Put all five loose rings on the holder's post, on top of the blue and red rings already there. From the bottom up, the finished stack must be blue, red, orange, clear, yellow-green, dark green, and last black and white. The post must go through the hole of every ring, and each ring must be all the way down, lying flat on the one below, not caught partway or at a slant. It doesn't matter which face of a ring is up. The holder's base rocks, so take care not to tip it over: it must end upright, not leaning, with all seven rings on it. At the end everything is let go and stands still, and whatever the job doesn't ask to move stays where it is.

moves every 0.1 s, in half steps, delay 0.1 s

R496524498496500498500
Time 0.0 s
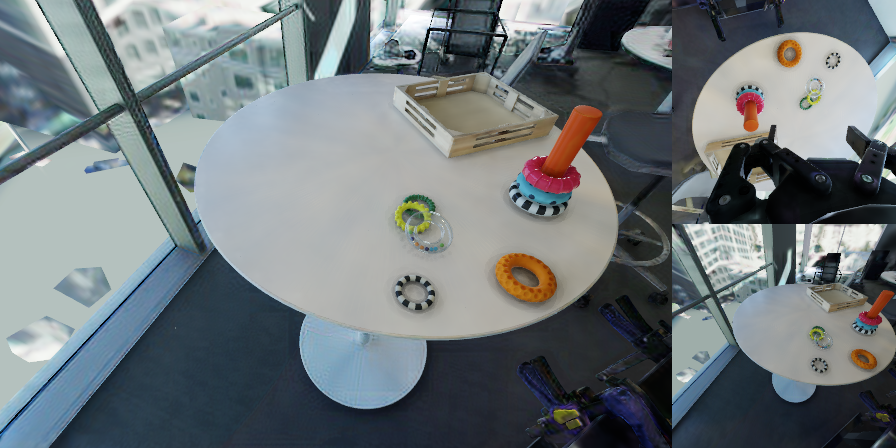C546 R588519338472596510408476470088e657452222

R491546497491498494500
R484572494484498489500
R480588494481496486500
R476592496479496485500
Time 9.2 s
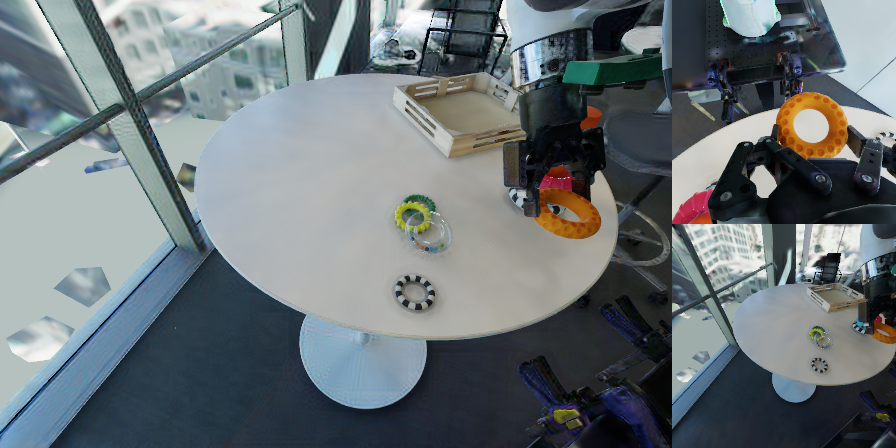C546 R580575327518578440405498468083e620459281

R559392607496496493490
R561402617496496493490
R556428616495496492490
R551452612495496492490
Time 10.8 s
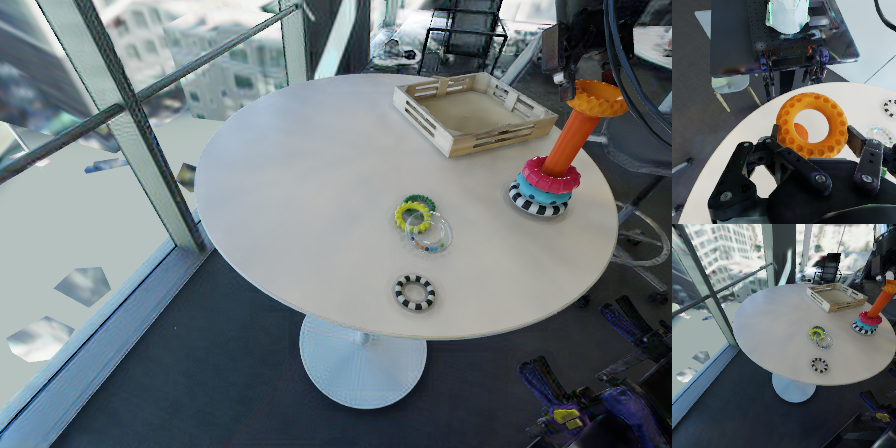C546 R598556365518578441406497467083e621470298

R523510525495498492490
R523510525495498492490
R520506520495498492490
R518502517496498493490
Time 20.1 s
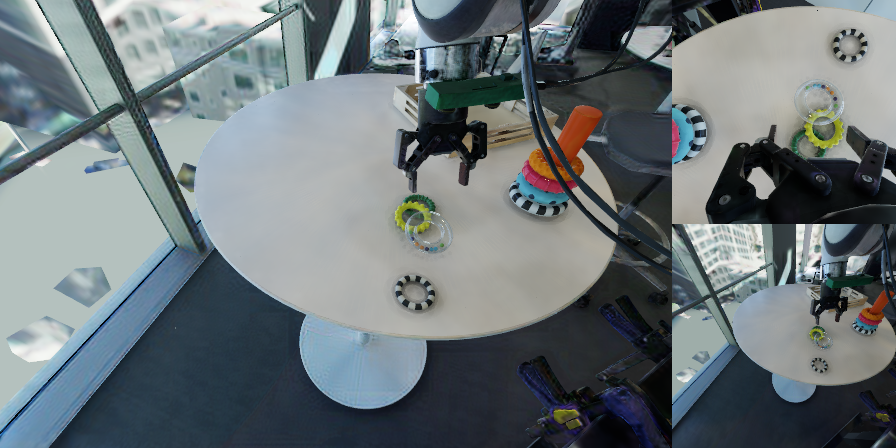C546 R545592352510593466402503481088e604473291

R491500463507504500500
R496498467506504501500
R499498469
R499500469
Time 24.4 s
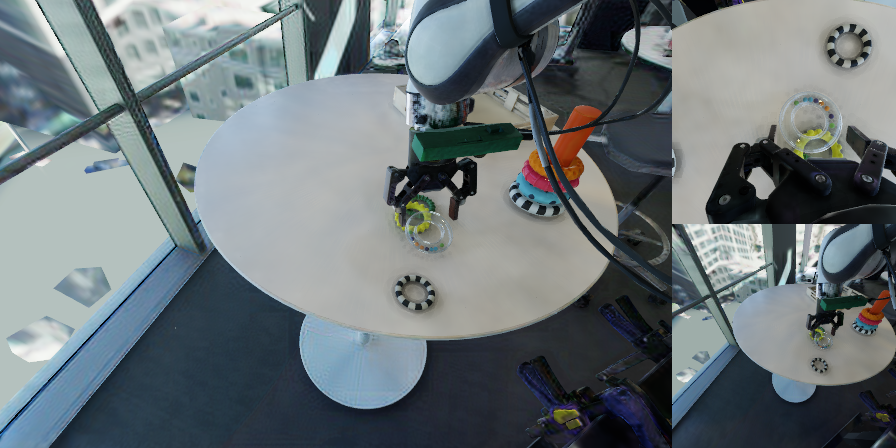C546 R542603344509595469401504484088e602473289

R503512482
R503514482
R504512483
R502512484
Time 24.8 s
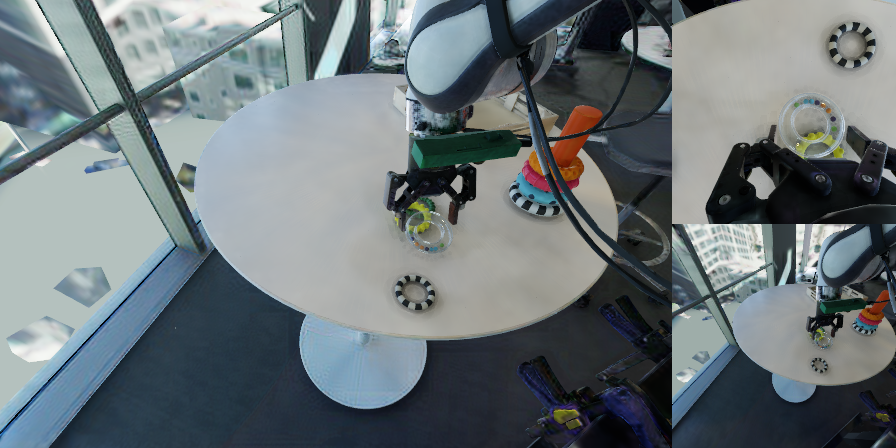C546 R542605343509595469401504484088e602473289

R502510484
R502508484
R502504484
R500502486
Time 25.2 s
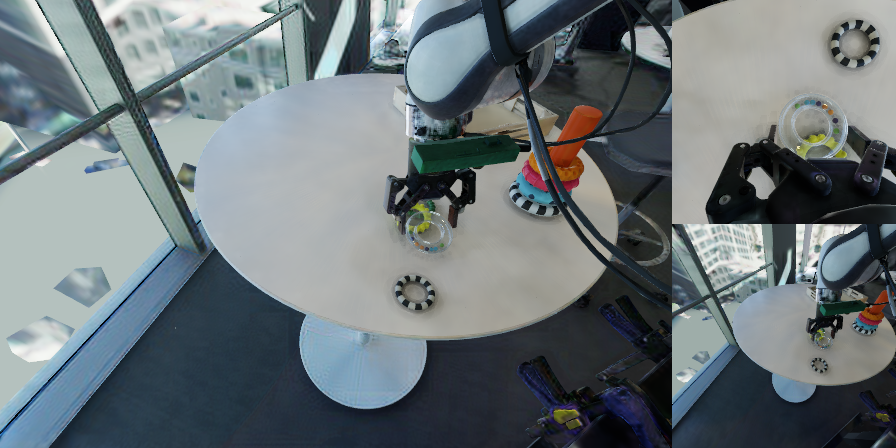C546 R542607343509595469401504484088e602474290

R500500486
R501500487
R501500487
R501498487
R501496490
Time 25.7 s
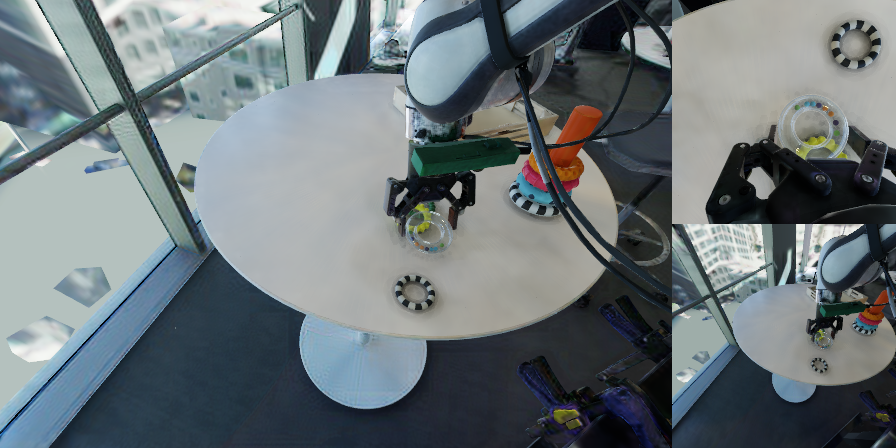C546 R542607342509595469401504484088e602474290

R500494493
R501492494
R502492499
R502492499
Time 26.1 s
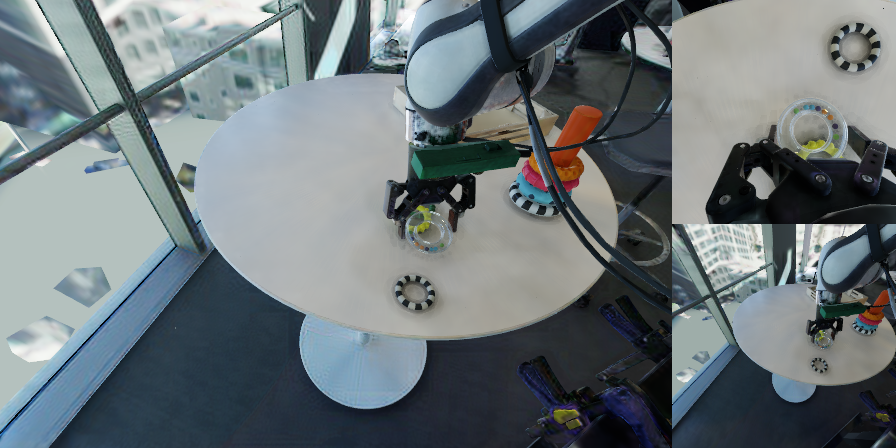C546 R542608341509595469401504484088e602473289

R502496499
hold
hold
hold
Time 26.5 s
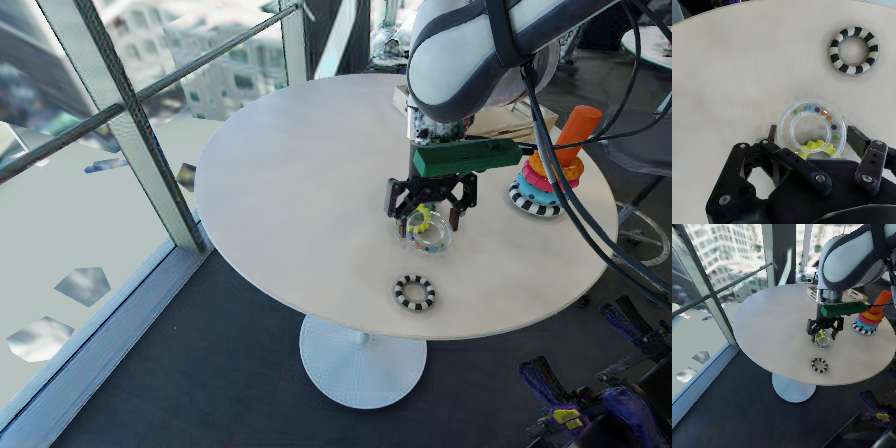C546 R542607341508595469401503484088e602473289

hold
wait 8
R499502503500500500460
R500502504500500500460
R500502504500500500460
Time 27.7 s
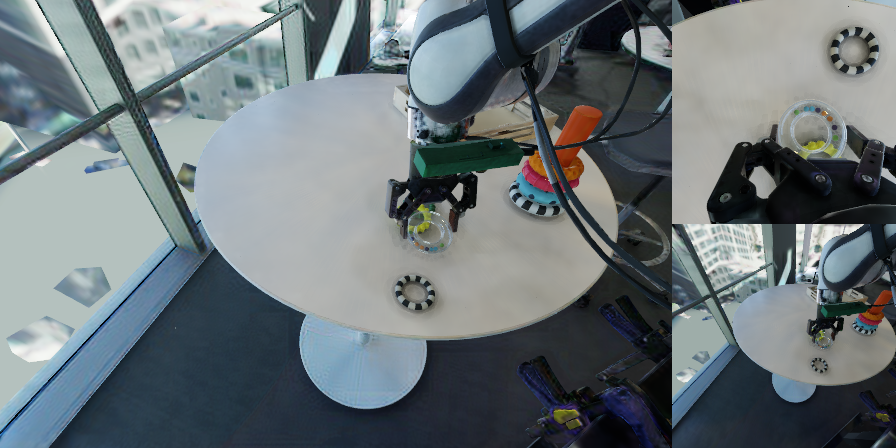C546 R542607341508595469401503484084e602473289

R500502504500500500460
R500502504500500500460
R499502503500500500460
R498482501
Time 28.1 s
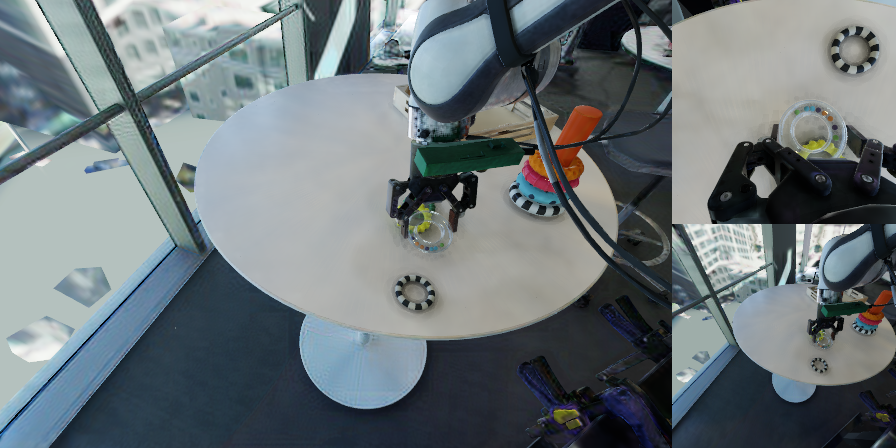C546 R543607341508595469401503484083e602473289

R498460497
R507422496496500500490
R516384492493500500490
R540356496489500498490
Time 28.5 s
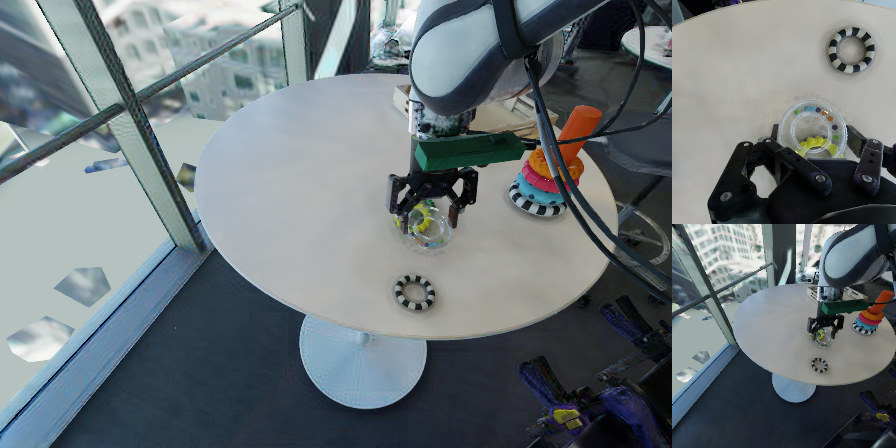C546 R542603342508595469401503484083e604471288

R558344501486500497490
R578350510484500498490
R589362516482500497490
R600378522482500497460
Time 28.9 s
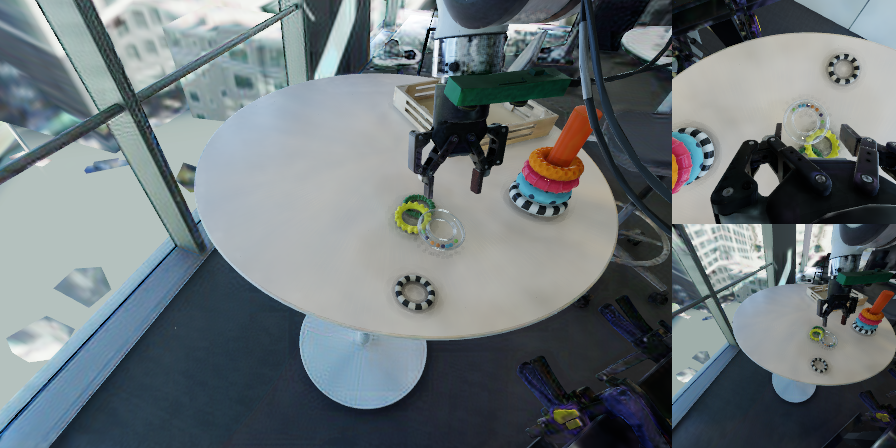C546 R550583344508593465401502484071e610464284

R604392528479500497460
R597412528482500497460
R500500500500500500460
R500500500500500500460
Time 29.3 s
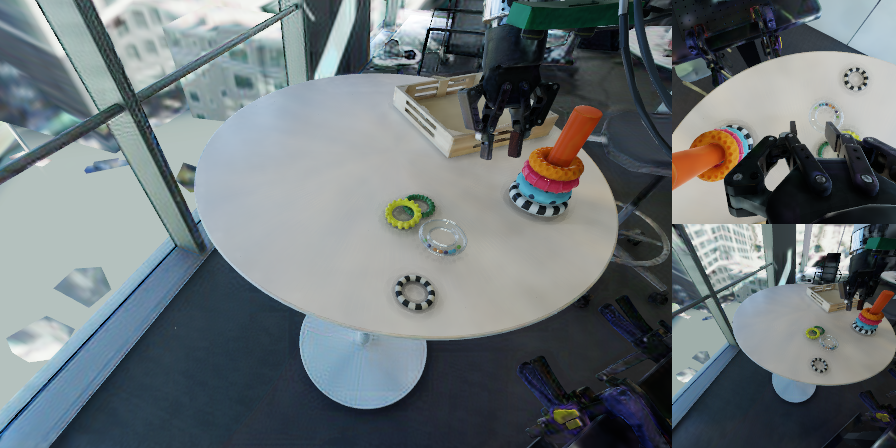C546 R564569350507591458401501484037e617461283

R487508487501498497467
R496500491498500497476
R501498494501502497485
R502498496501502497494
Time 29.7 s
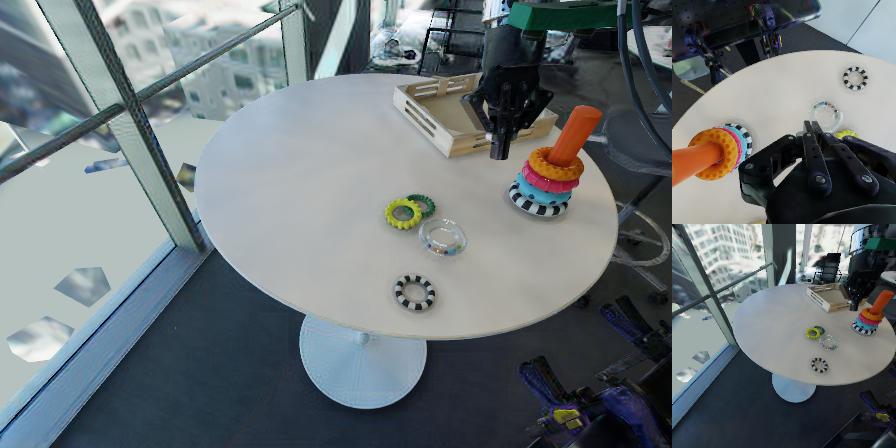C546 R563570350507591458401500483003e617461283

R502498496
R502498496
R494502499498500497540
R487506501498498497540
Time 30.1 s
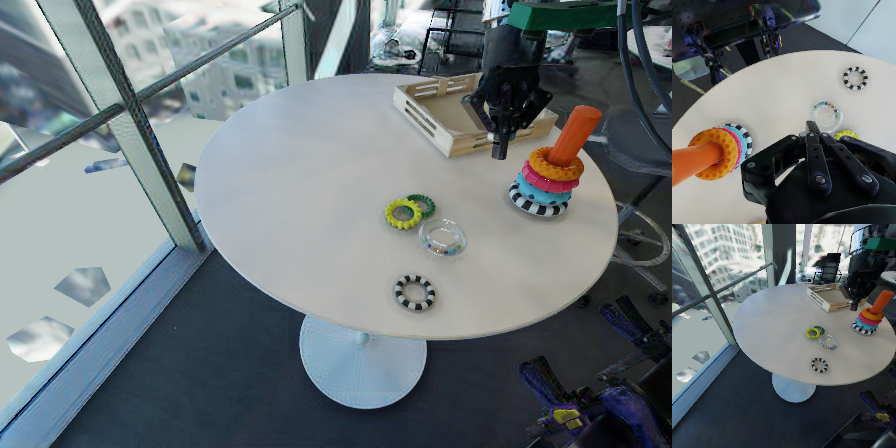C546 R563570350507591458401500483001e617461284

R469530501494494494540
R452554500490490495540
R458550501490492495540
R453562501487488494540
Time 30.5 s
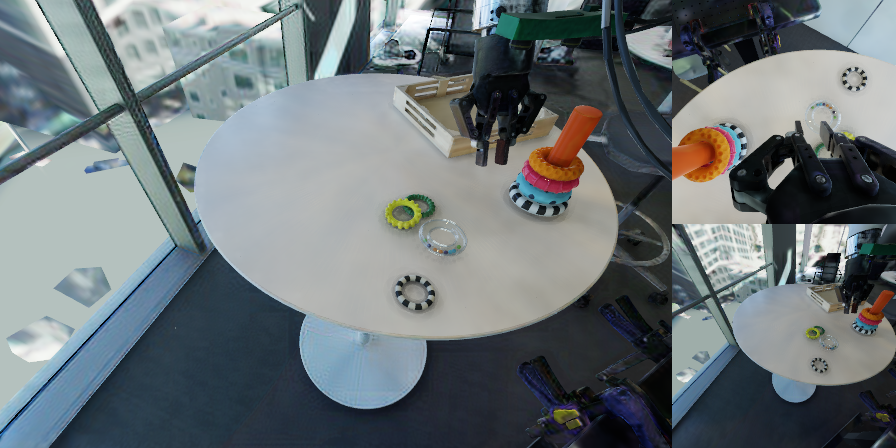C546 R560574349508590457402500481033e614464286

R453566501484486494540
R450568499481482493540
R461550502484486494533
R465548501487486494525
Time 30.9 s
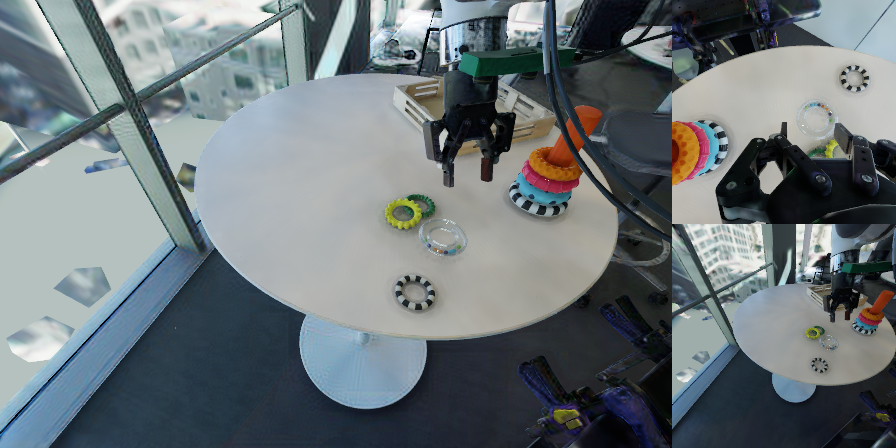C546 R554584348513587452403501476067e608471292

R471542502488488496517
R474536500488488496508
R478532500490488495500
R481528500491490497500
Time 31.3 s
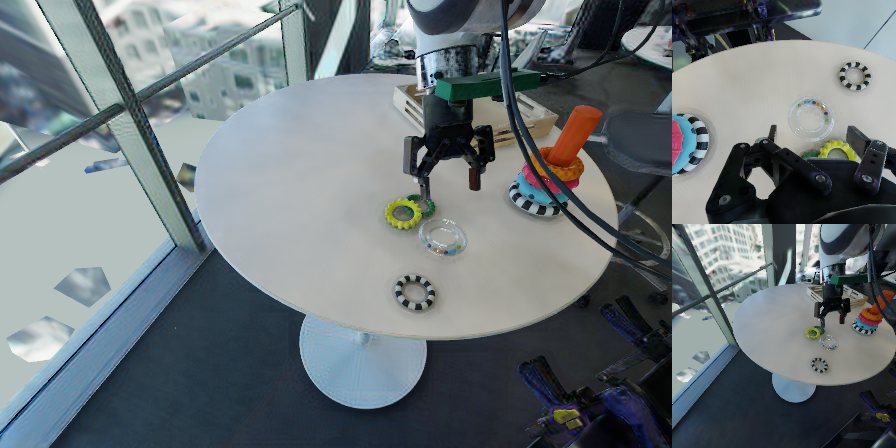C546 R550591347516585449404501472088e604478296

R487518501492492495500
R491514501493492497500
R494510499495492496500
R495510496495494496500
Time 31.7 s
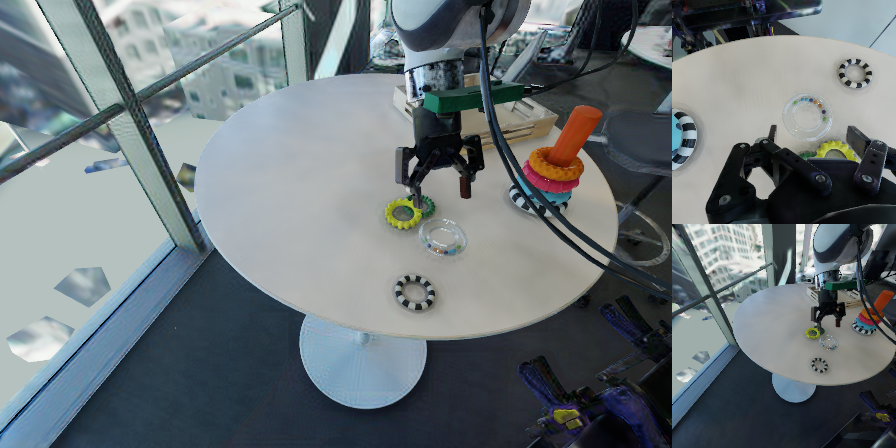C546 R548595347517583447405501470088e601483299

R496512493495494496500
R496512493495494496500
R497512495495494496500
R497506499496494498500
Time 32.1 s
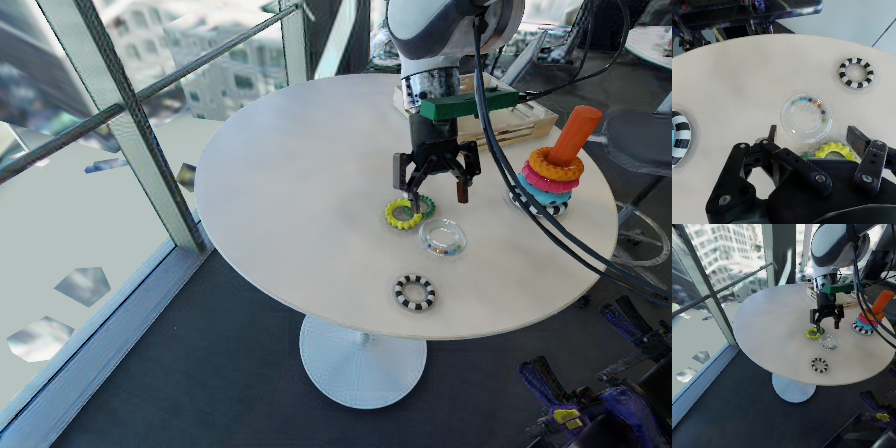C546 R547597346518583447405501469088e601484299

R498502501496494498500
R498498501496494498500
R500496500498496497500
R500496500498496497500
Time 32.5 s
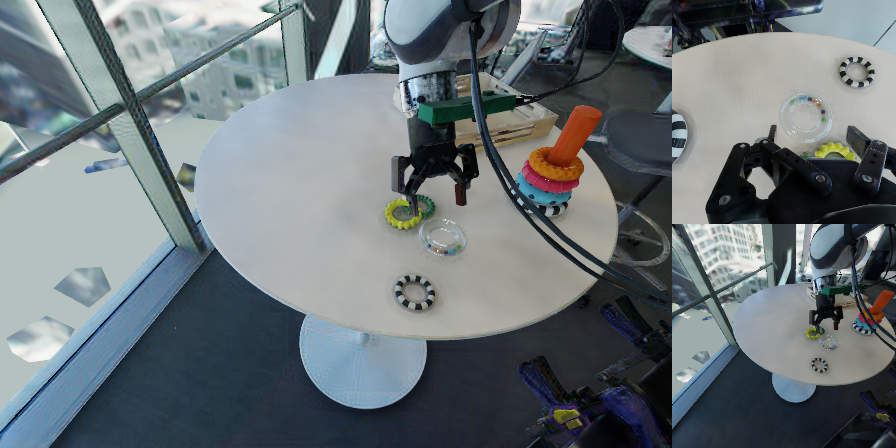C546 R547598346518582446405500469088e600485300

R502496499498496497500
hold
R506512494
R509526487499496498500
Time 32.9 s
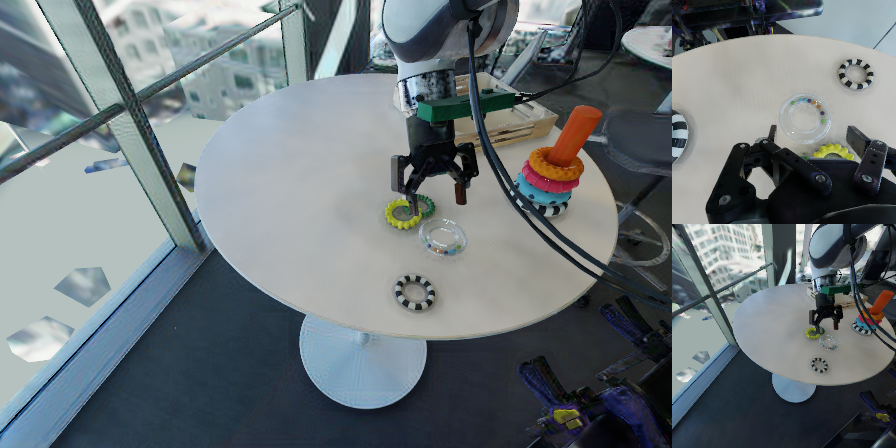C546 R547598346519582446405501468088e600486300

R510536479
R511540476
R511534481
R509530485
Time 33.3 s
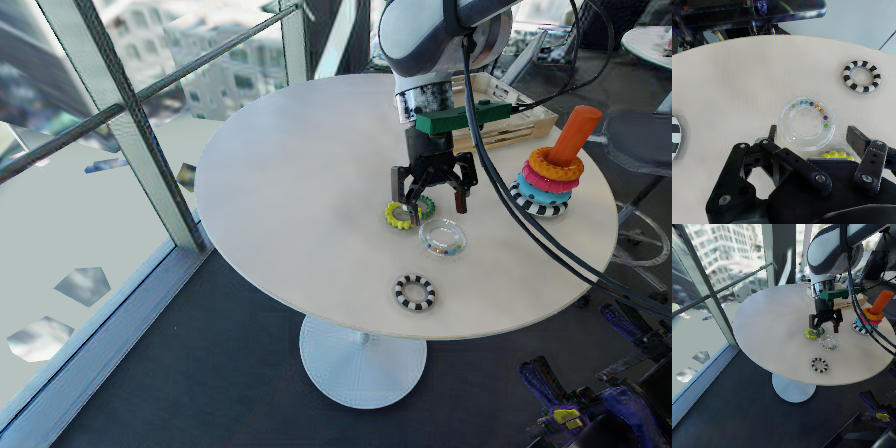C546 R547602343521580444406501466088e599487300

R509526487
R509524487
R508520490
R507520488
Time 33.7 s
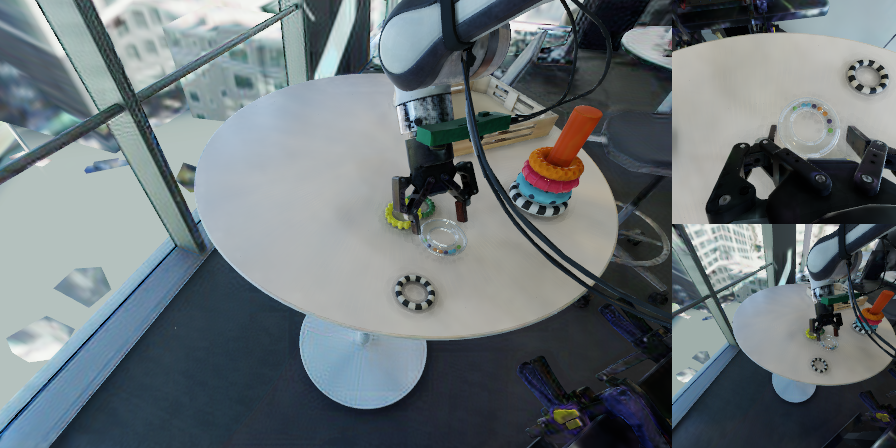C546 R548605341522580444406502466088e599487300

R507518488505500504500
R505516490505500504500
R506516491
R505514492505500504500
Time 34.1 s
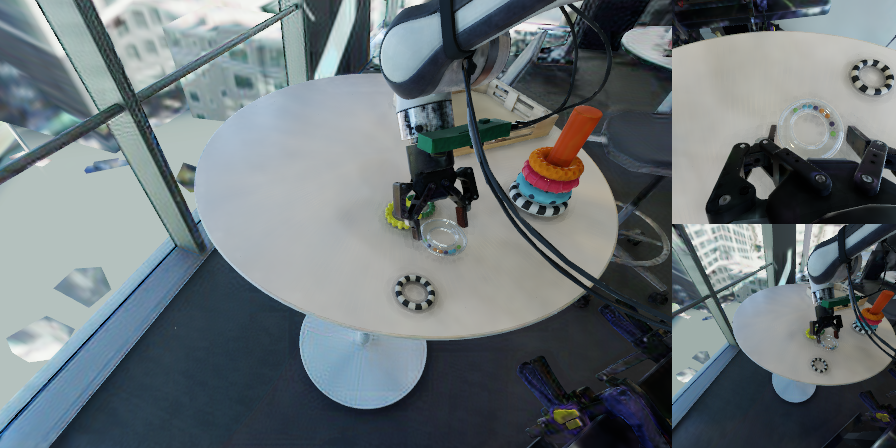C546 R549607340522580444406501466088e599487300

R505512492505500504500
R504510495505502504500
R502508496507502503500
R503506498507502503500
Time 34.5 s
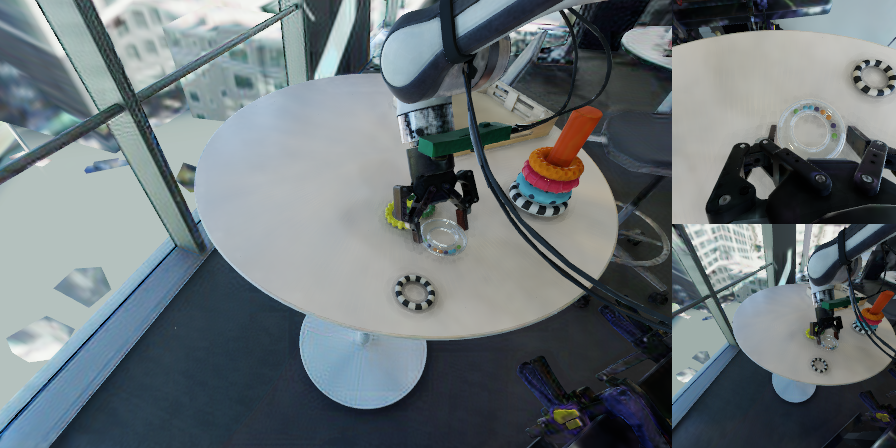C546 R549608339522580444406501465088e599487300

R503506498507502503500
R503504498
R506502494
R506496494
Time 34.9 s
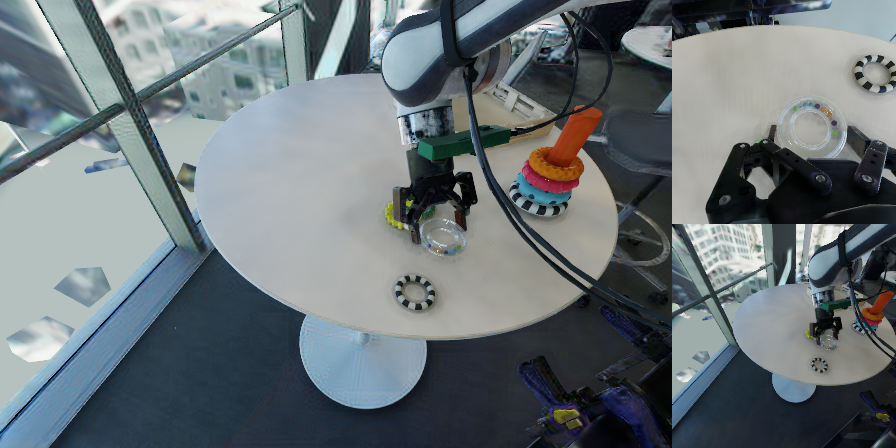C546 R549609340521581445406501466088e599487300

R504492495
R502492496
R501496497
hold
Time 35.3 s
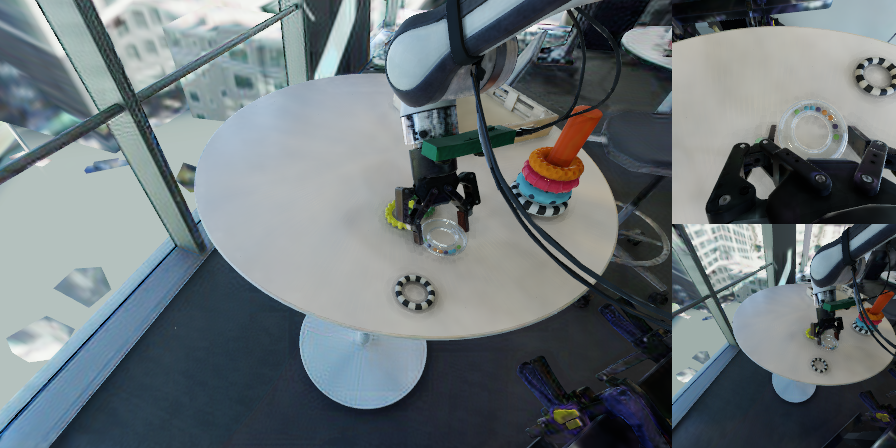C546 R549608339520582446406501466088e599485299

hold
R498504501
R497504502
R497504502
R497504502
R497504502
R497502502
R497502502
R498502504
R498502504
R498502504
R498502504
R498502504
R497502502
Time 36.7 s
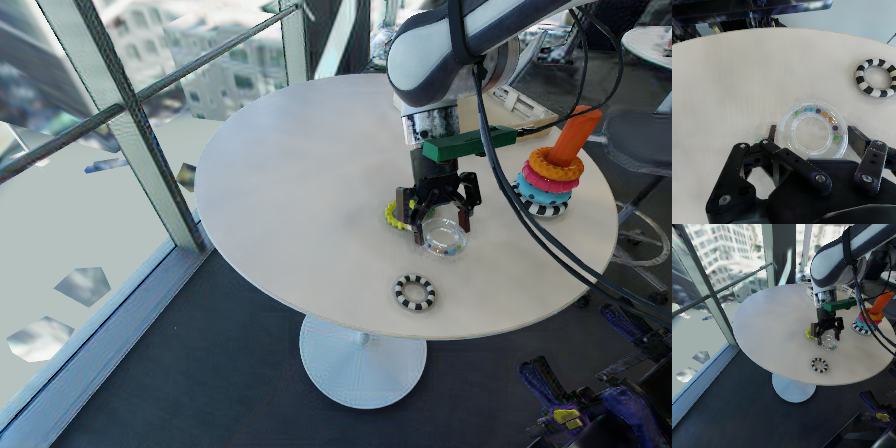C546 R550608339520582446406501466088e599485299

hold
hold
hold
hold
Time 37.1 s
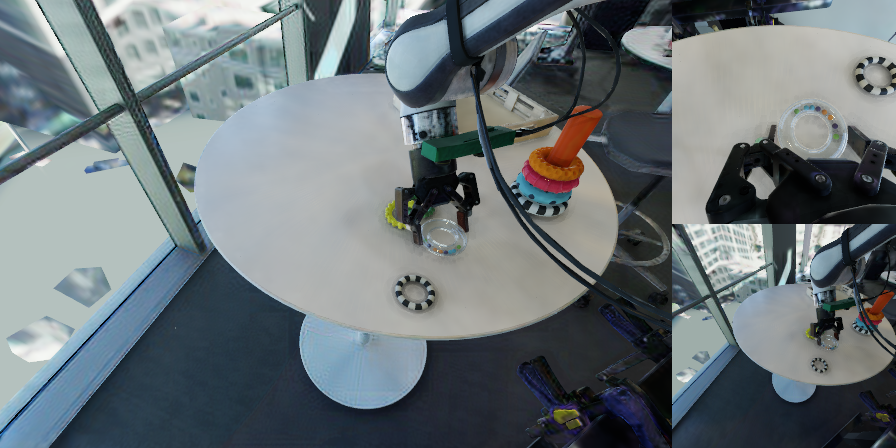C546 R549609339520582446406501466088e599485299

hold
hold
R502498499497500499460
R502498499497500499460
R502498499497500499460
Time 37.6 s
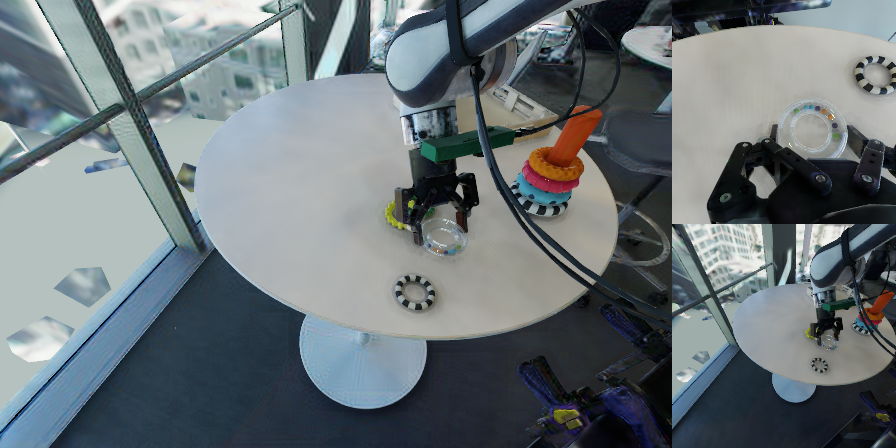C546 R549609339520582446406501466084e599485299

R503500498497500499460
R502500499497500499460
R502500499497500499460
R503480501
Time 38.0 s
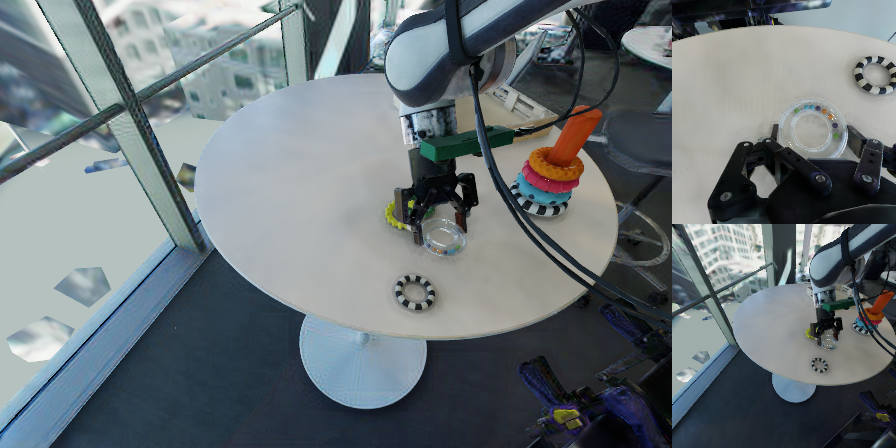C546 R549609339520582446406501466083e599486299

R503460501
R512424507
R522392512
R538366518
